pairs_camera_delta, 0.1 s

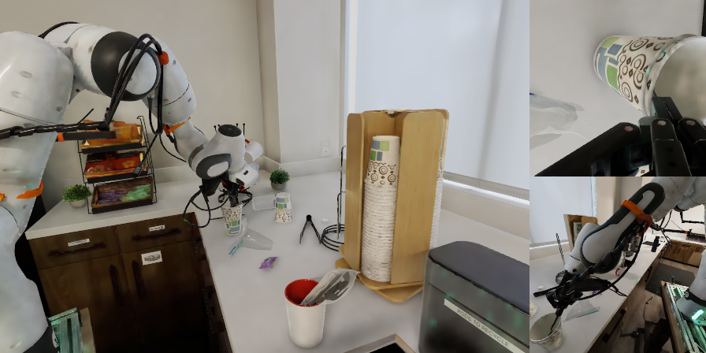R -120 103 1059, -6 70 71, -19 -71 68, 3. Camera 501, -5 -97 -25

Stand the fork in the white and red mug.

position x=-4 y=-21 z=-14 rotation rx=-0.2 ry=+0.0 rz=+0.0 grip=-3
